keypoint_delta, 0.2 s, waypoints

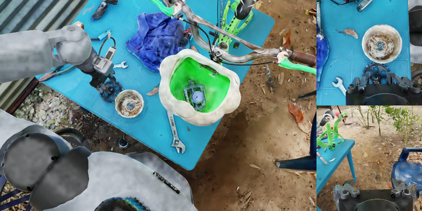R 483 722 -143, 20 58 79, 97 2 -26, 90. L -174 953 310, 19 98 -10, -49 0 -87, 40. Camera 1036, 0 97 25, 100 0 0

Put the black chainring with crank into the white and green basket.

L461512517505501507484502516
